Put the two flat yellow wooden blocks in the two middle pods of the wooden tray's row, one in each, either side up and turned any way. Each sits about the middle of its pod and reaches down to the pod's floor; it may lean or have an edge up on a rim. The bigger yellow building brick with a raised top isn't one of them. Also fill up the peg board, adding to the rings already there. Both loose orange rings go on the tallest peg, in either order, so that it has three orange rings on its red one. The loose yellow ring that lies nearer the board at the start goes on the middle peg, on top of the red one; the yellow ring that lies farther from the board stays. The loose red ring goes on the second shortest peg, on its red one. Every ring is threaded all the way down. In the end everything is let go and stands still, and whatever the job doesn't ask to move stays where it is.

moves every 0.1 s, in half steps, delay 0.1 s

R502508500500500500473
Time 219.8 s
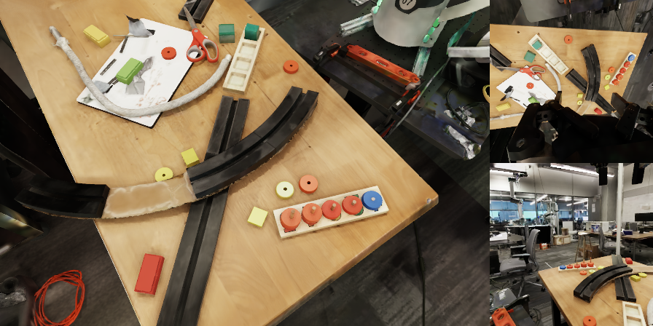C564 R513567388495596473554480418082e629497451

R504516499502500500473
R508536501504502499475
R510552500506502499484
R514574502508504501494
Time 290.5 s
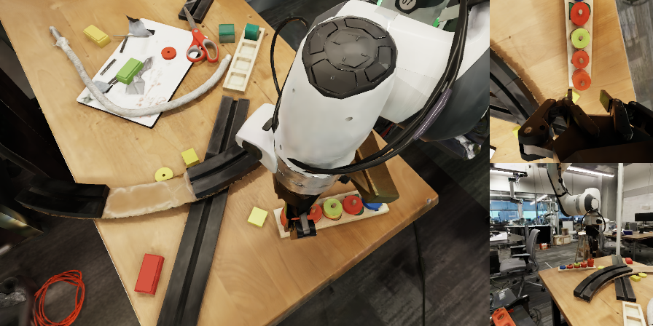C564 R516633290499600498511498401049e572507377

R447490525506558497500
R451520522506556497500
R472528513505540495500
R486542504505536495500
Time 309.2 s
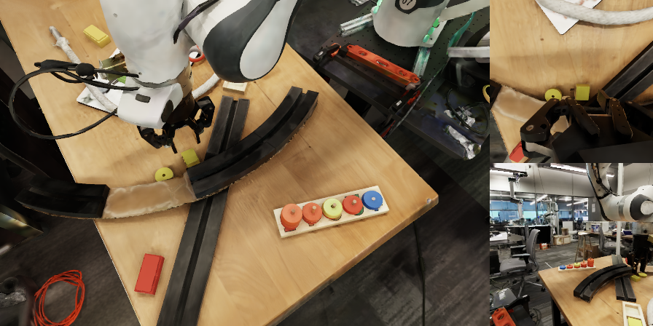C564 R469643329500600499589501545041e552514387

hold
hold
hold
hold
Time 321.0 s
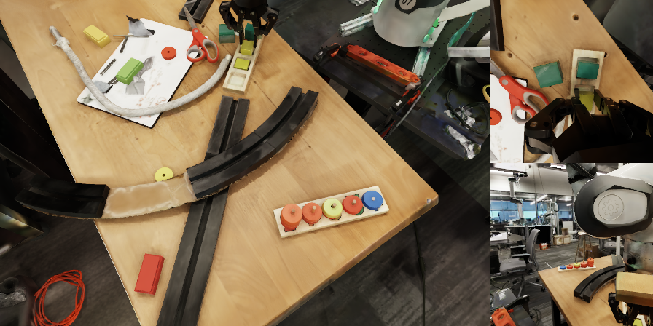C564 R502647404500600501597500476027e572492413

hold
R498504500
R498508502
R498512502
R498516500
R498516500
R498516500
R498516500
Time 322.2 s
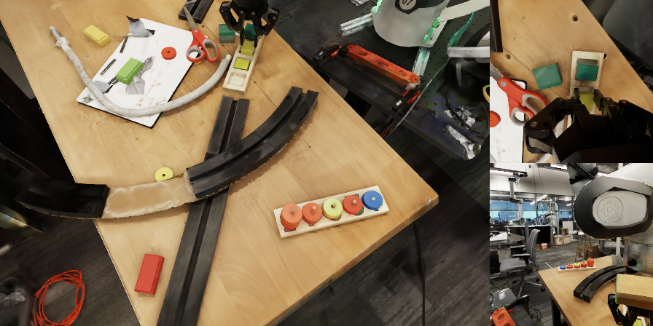C564 R502648405501600500597499476027e572493413

R494512499
R494512499
R496512499
R496512499
R496512499
R496512499
R496512499
R496512499
R496512499
R496512499
R496510499
R496510499
R496510499
R496496501
R499482504
R497482507
R498482511
R498486511
R498488511
R498492511
R498496511
R498496511
R498496511
R498496511
R497494509
R497496509
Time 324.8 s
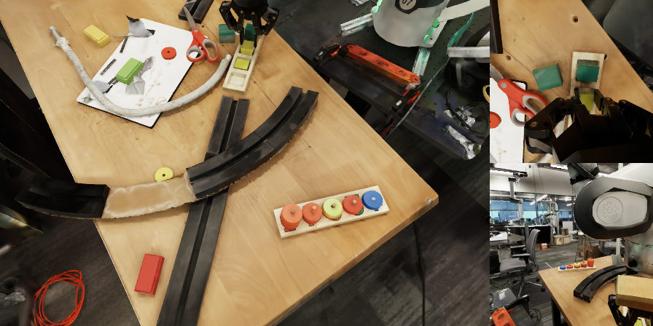C564 R502648405501600500597499476027e572493413

R499496506
R498496502
R500496500
R500496498
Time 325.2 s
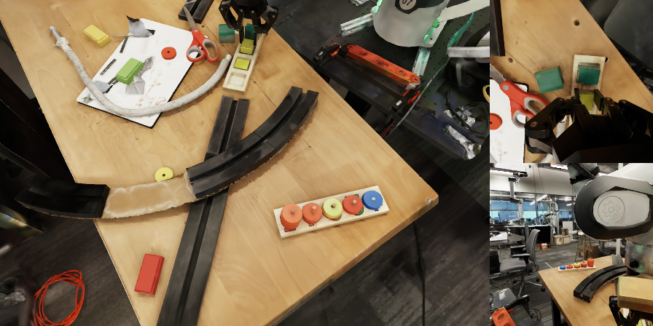C564 R502648406501600501597499477027e572493414

R499496496
R499496496
R499496496
R499496496
R499496496
R502496498
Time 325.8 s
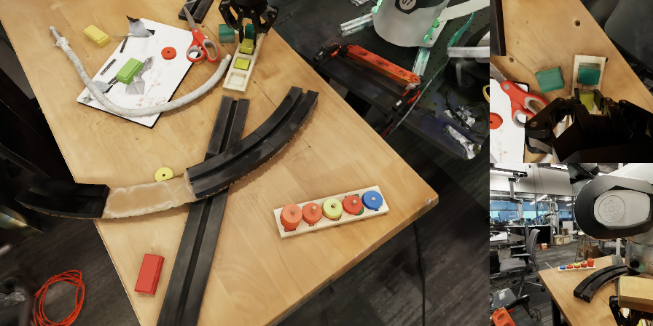C564 R502648406501600501597500477027e572493414

R502498498
hold
hold
hold
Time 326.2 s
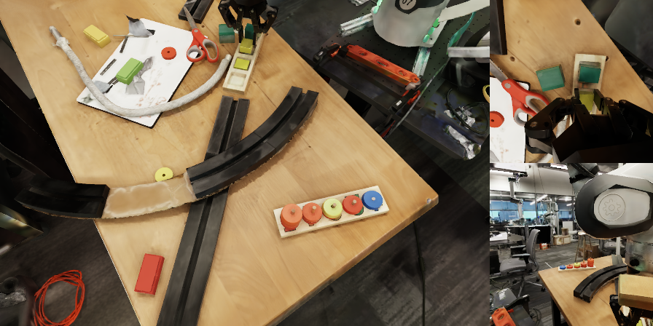C564 R501647406500600501597500477027e572492414

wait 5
R504504499
R504508499
R502512500
R500516500
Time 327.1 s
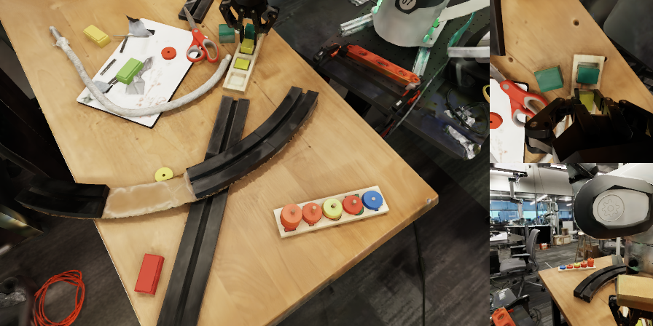C564 R502648406501600501597500476027e572492414

R498514498
R496514499
R494512499
R494512499
R494512499
R494512499
R493512497
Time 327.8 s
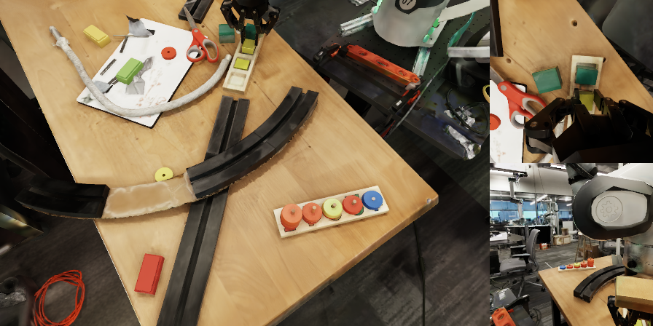C564 R503648406501600501597499476027e572493414

R495510497
R495506497
R496502499
R494500499
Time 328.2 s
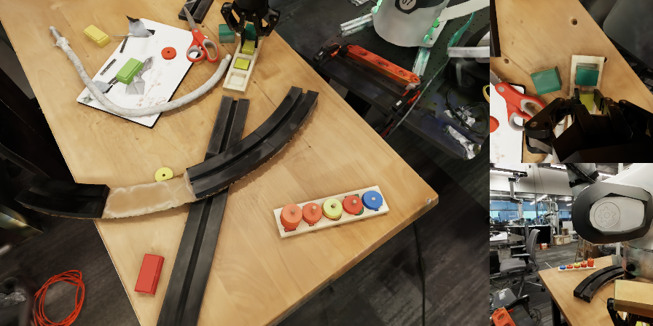C564 R503650406500600501597500476027e571493413

R496500499
R496500501
R496500503
hold
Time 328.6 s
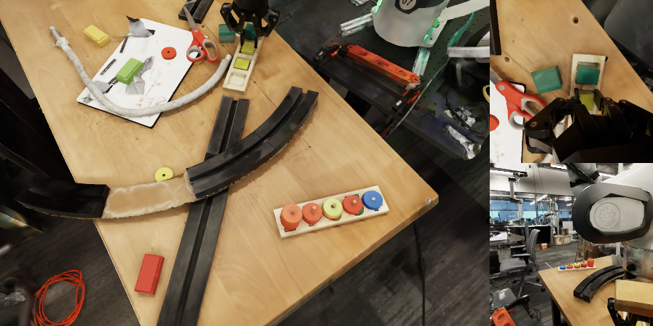C564 R502650406500600501597500477027e570493413

hold
hold
hold
hold
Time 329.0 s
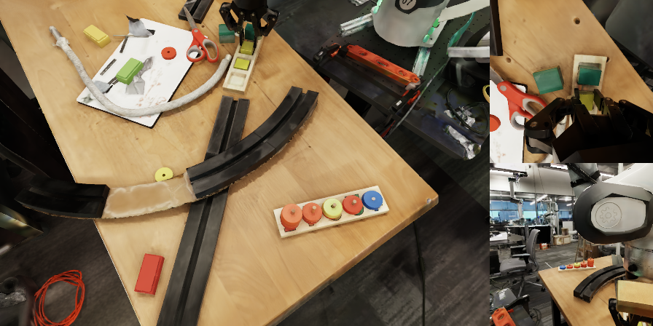C564 R502650406500600501597500476027e570493413

hold
R502498500500500500518
R502498500500500500518
R502490500500500500518
R502482500500500500512
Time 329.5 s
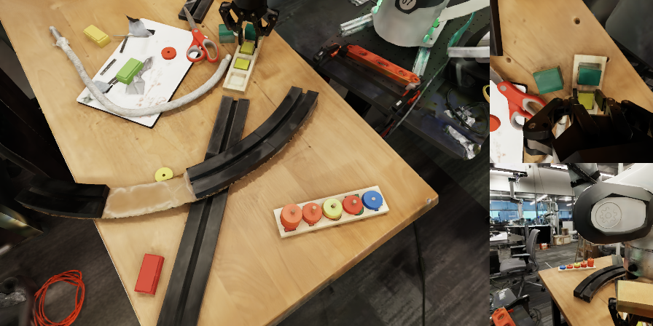C564 R502650406500600501597500476037e570493413

R502456500500502500500
R502432500500506500500
R488400498500520500510
R473376496500532500510
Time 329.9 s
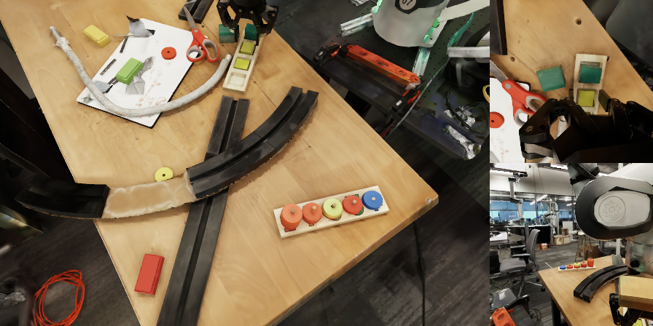C564 R501646406500600501597500475046e573492414

R452386492500538500508
R438408490500538500500
R428434491502538498500
R445462497504530497500
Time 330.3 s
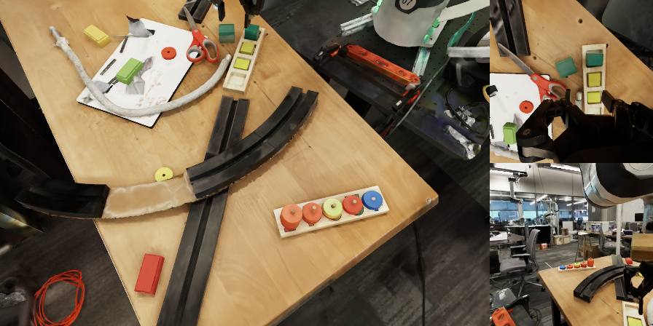C564 R492632404499600499591501460055e580489418

R437482496503530495500
R428496495503532495500
R414502492503536495500
R426506492503530495500
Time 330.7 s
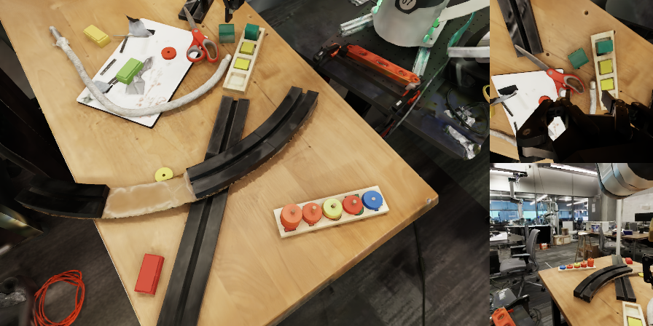C564 R482627403498600499585501447055e577491417

R421508490503530493500
R417510489503534493500
R407508489503536493500
R401516490503538495500
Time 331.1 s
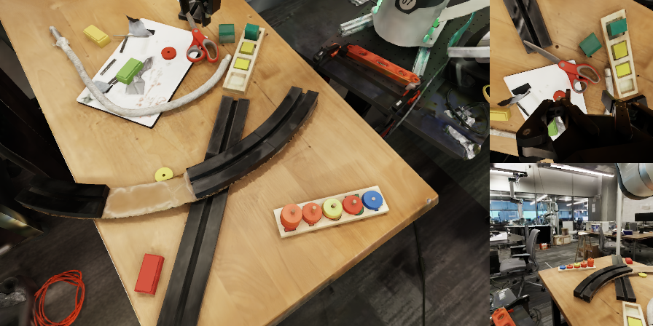C564 R471628401498600499577501436055e568494413

R403526489503538495500
R420528493503532495500
R439538496503530495500
R455540499503526495500
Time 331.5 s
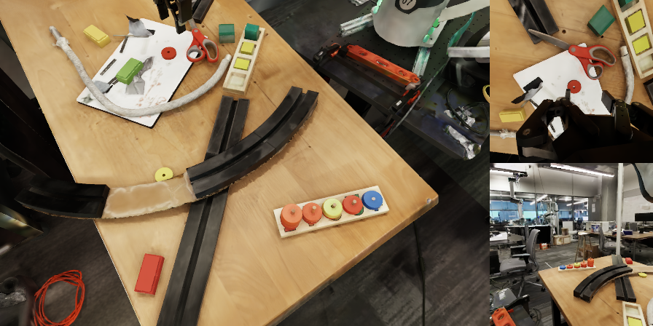C564 R458631399498600499566500425055e558500408

R466538501503524495500
R476528502504520497500
R482524503504516497500
R488520502504512497500
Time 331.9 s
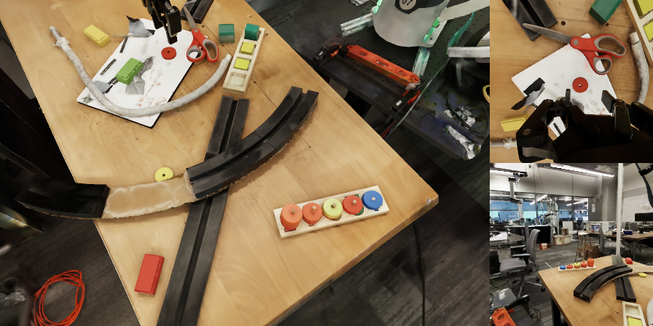C564 R454637399500600499559500419055e552505406

R490518504502510500500
R492516503502510500500
R492514503502508500500
R492514503502508502500
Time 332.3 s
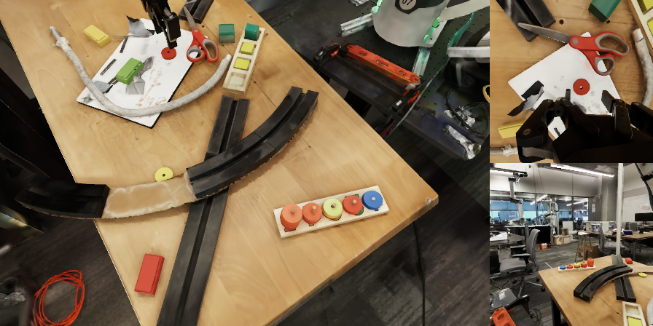C564 R454640399501600499557499418055e550507405

R490514502502506502500
R490510502503506504500
R490506500503506504500
R490500500503506504500
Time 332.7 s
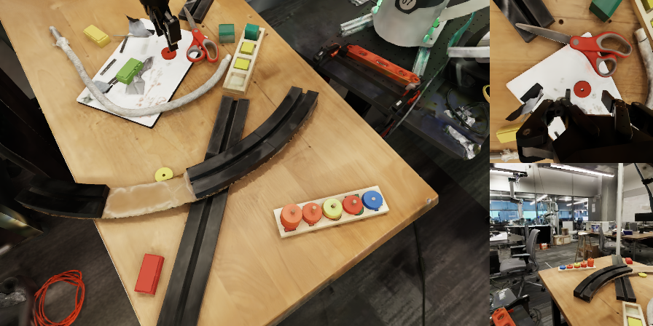C564 R454643399502600500557499418055e549508404

R492498499502506502500
R492496499502506502500
R492498499502506502500
R494498499
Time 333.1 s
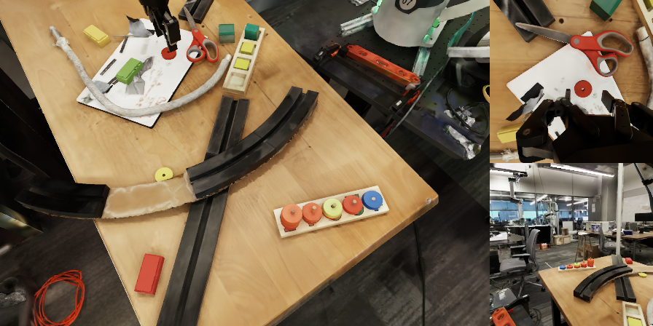C564 R453643399501600500556499417055e549508404

hold
hold
hold
hold
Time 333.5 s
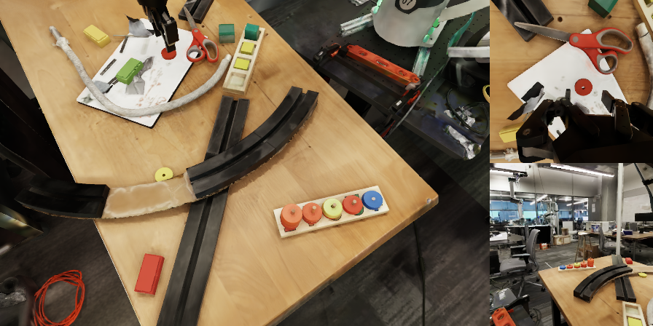C564 R452642399501600500554499416055e549508404

R501500504
R501500506
R501500504
hold
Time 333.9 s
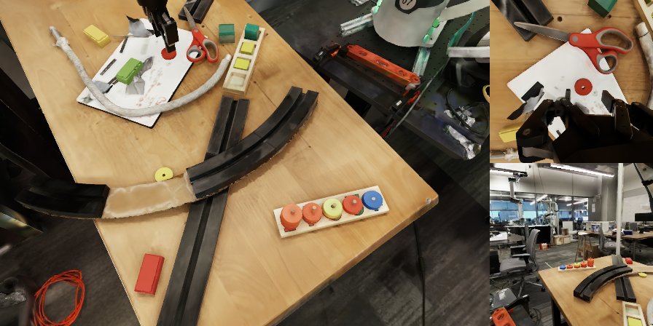C564 R452643399501600500554500416055e549509404

hold
hold
R502504502
R502510500
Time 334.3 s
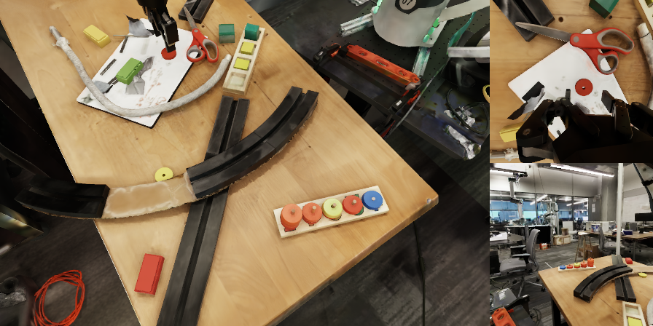C564 R452643399501600501554500416055e549509403

R502520500
R502528500
R502530498
R501528496
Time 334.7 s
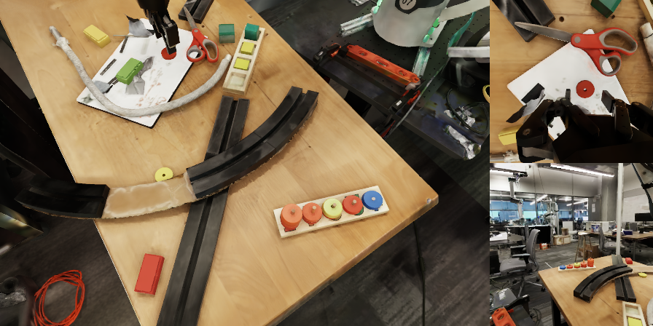C564 R452645400501600502554501416055e548510403

R501524494
R501520492
R500518490
R498516488
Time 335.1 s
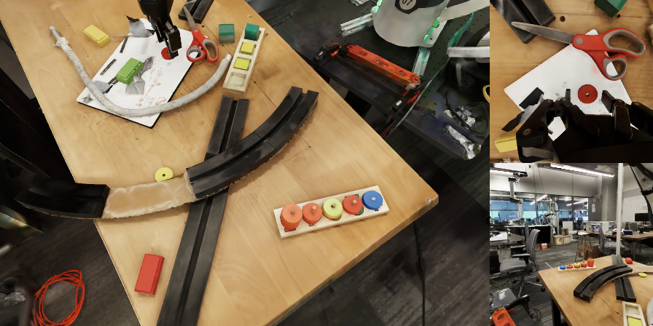C564 R453649401501600503555502416055e546511402

R498514488
R498510488494500501500
R498506488494500501500
R498504488494500501500
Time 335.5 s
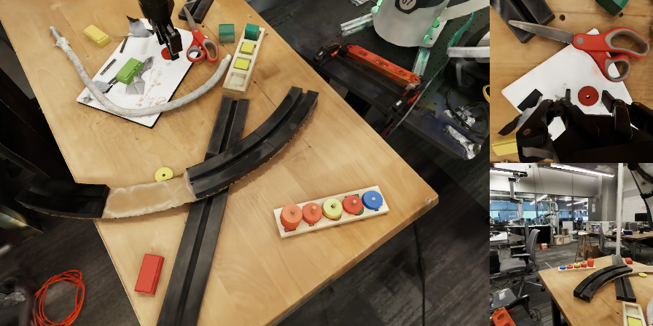C564 R453650401500600503555503416055e545512402

R500502488494500499500
R500502490494500499500
R500502490494500499500
R500500490494500499460
R499500494494500499460
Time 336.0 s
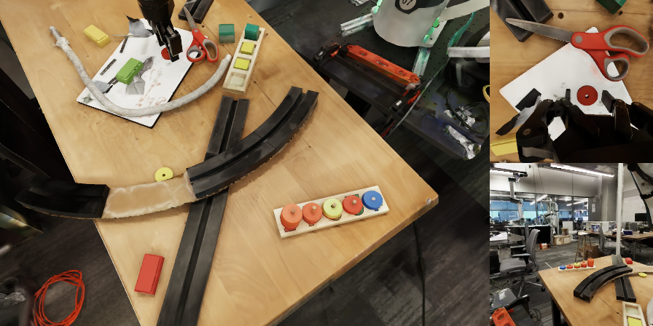C564 R453651400500600503555502416054e545512402

R498500498496500501460
R498498500498500500460
R500500500498498500464
R502500500500498500464
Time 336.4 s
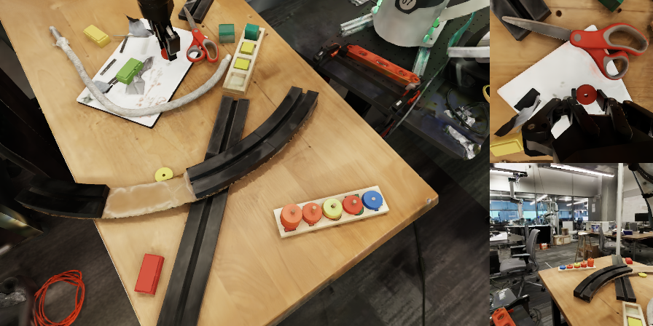C564 R452651399500600501554500416036e545512403

R502500500500500500464
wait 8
R502490500
R502482500
R502458500
R502434500
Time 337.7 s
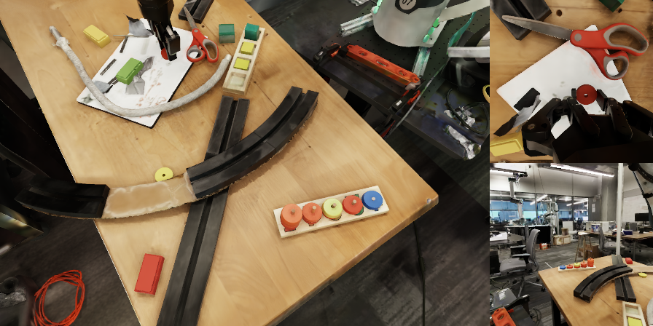C564 R452651399500600500555500416036e545512403

R513402490500504500490
R528380483502506498490
R552390469503508495490
R574408458505508495490
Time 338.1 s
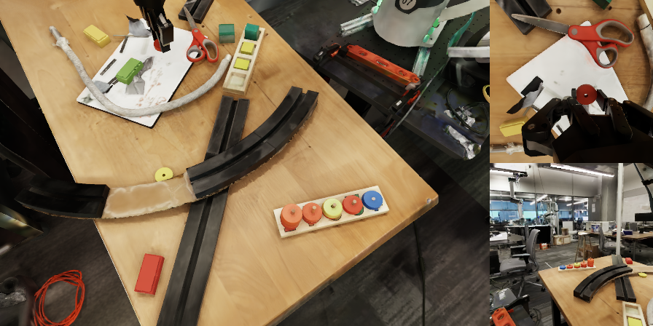C564 R451640396498600498553500415036e550508404

R590430453505508493490
R578456471505506493490
R578470471505506495490
R580480471505506495490
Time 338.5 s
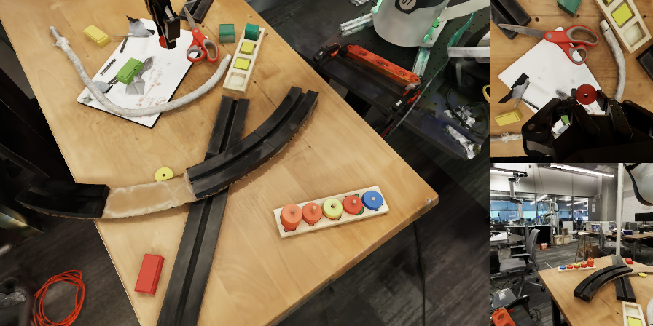C564 R458630387499600498551499414036e558501404

R587484460508506497490
R572486470506506497490
R571486464506506499490
R571486462504506501490
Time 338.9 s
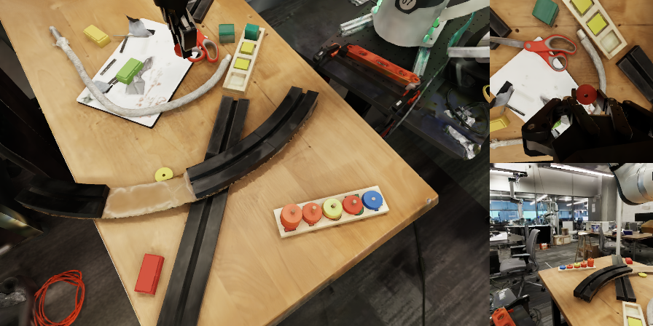C564 R467630379501600498549498413036e563498403

R576488455504506501490
R563488466505506503490
R567488463505506503490
R568488459505506503490
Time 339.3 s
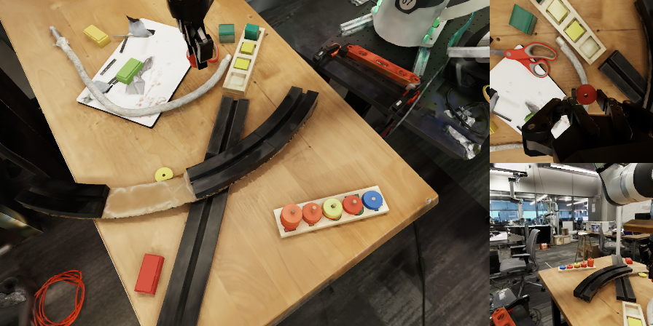C564 R476629371502600499546498411036e568496403

R575488451505506503490
R563488462505506503490
R565488461503506504490
R566488459503506504490
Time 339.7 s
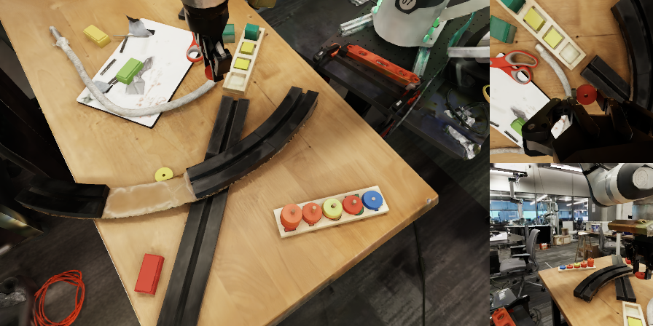C564 R484629363501600499544499410036e572495402

R571488452502506502490
R559488464502506502490
R561490462503506504490
R563490462505506503490
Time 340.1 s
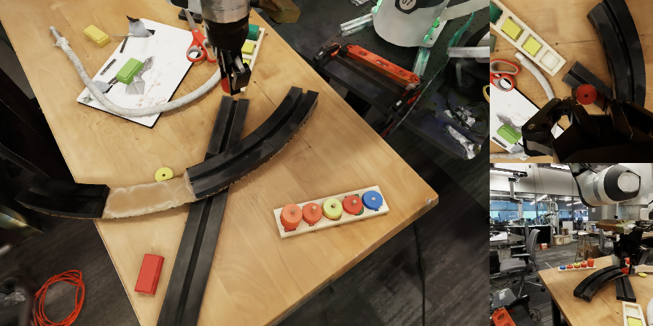C564 R493629354502600499541498409036e575493402

R569490452505506503490
R557490464503504504490
R559490462503506504490
R560490460503506504490
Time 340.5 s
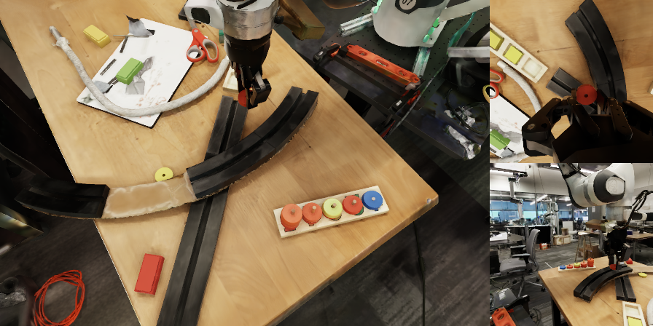C564 R501629346502600499539498408036e578493401

R567490453503506504490
R555490465503504504490
R557490463503506506490
R559490462503506506490
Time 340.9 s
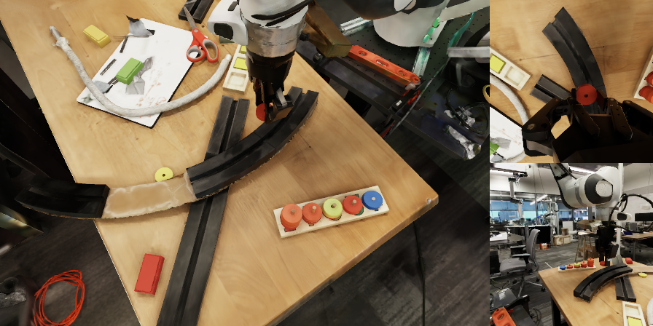C564 R510629337502600499536498407036e580492400

R565492453503508506490
R555492465503506504490
R555492463503506504490
R554492461503506504490
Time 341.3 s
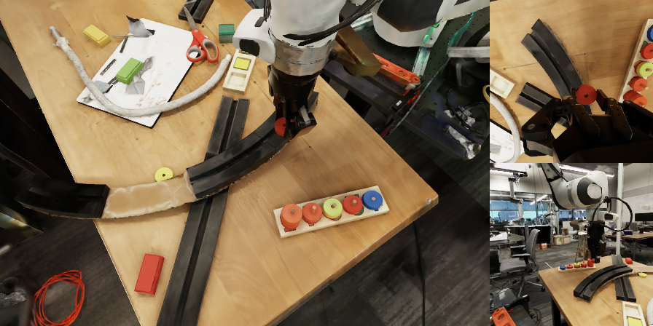C564 R519629329502600499534498406036e582492399

R561492454503506504490
R549492464505504505490
R550492458505506505490
R549492454503506506490
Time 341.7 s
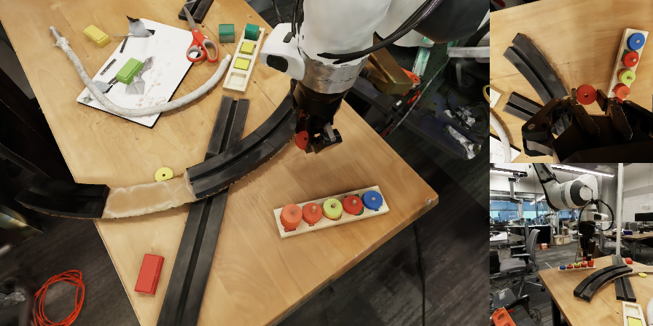C564 R528629322502600499531498405036e584492397

R554492445503508504490
R539492455503506504490
R541498453505506503490
R542504449505506503490
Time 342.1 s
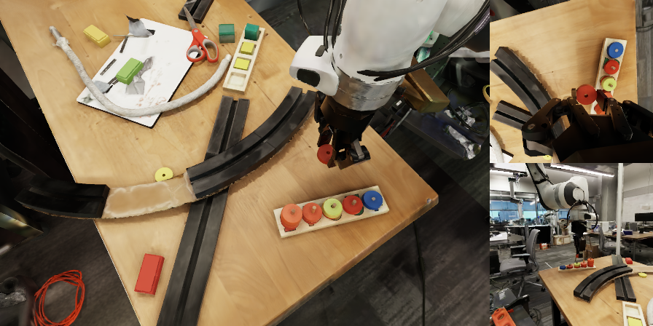C564 R536628314502600498529497404036e586492395

R548508444507506503490
R553522439507506503490
R549532441507506503490
R535534454507506503490
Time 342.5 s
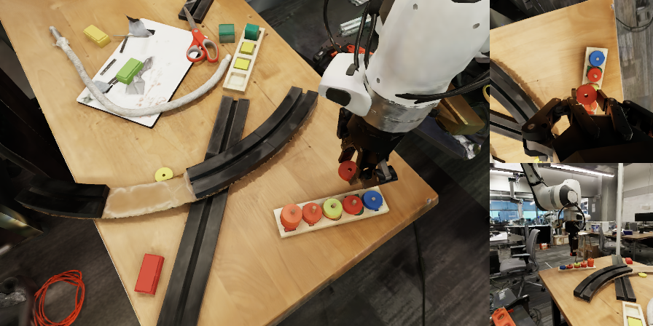C564 R545629305502600498526497403036e587493392

R519542465507506505490
R506544475505504505490
R501546480505504505490
R497536484503504506490
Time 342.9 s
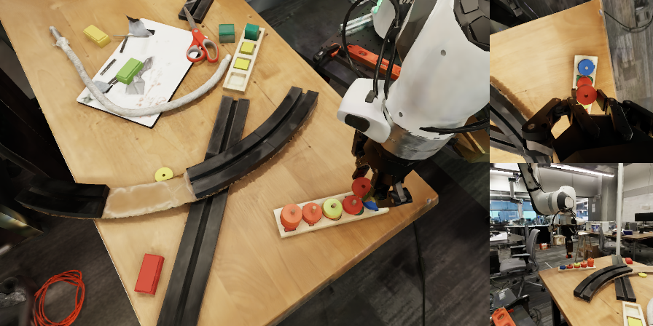C564 R550634301503600499524498403036e586496387

R496532488503502506490
R494526491
R493524493
R493522495
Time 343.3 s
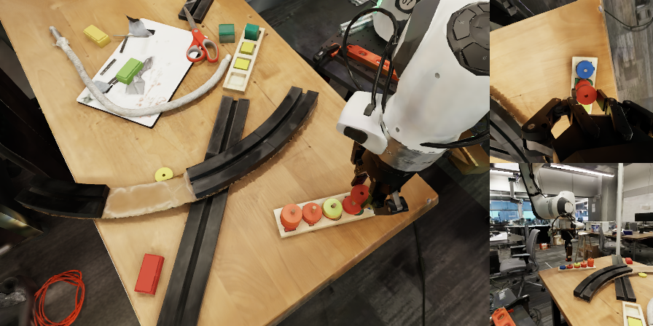C564 R551639299502600499523499403036e585498383

R493520495
R493520495
R493520495
R493516495
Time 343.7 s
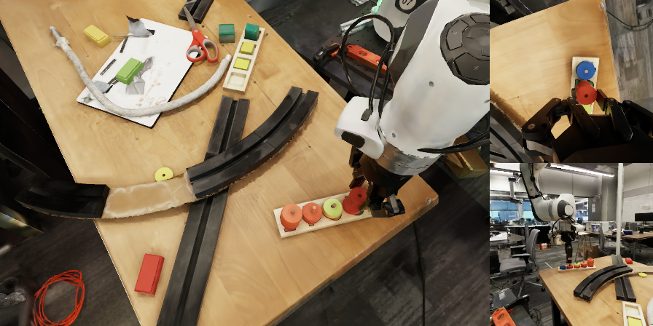C564 R551641299502600499523499403036e585499381

R493512495
R493506495
R493504495
R493502497
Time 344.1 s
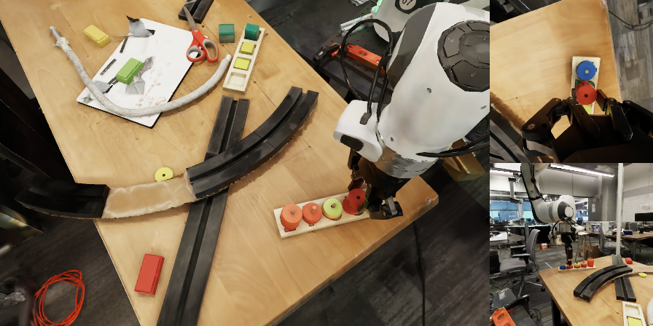C564 R551643299501600499523499403036e584500380

R496502499
hold
hold
hold
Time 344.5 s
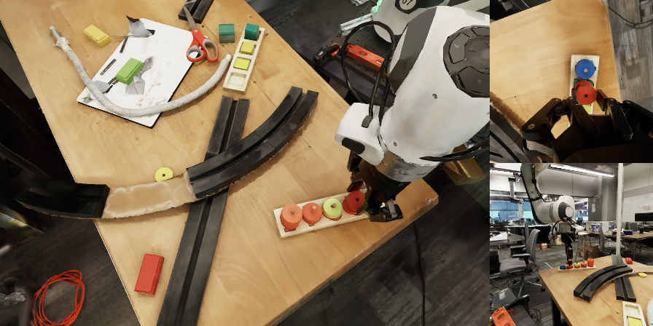C564 R550643298500600500523500403036e584500380

R499500504
hold
hold
hold
hold
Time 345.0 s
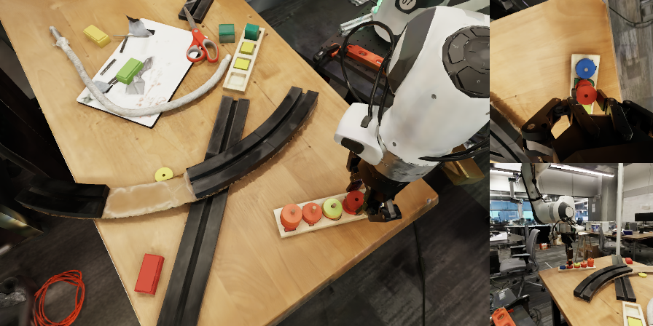C564 R550643298500600500523500403036e584500380

R503504504
R503510504
R503510504
R500514502
R500518500
R500514498
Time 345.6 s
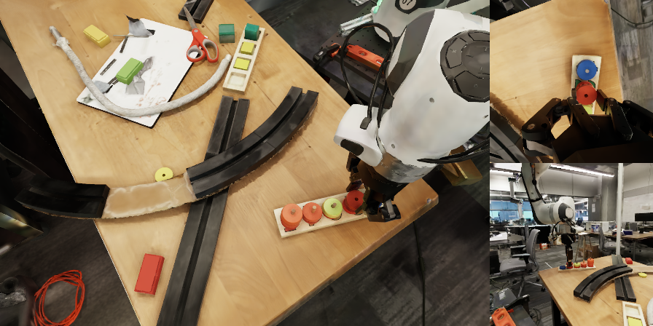C564 R550645299500600501523501403036e584501379

R499510496
R499506494
R499504494
R497502494
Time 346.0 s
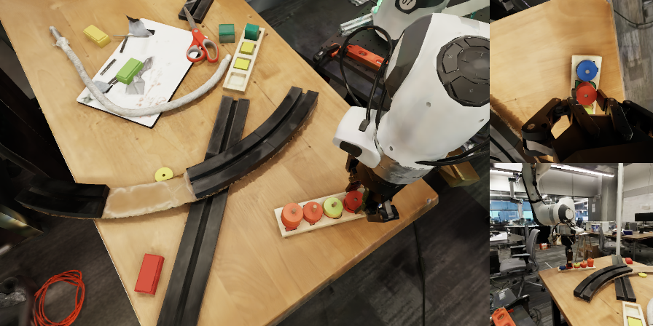C564 R550646299500600501523501403036e584501378

hold
hold
hold
hold
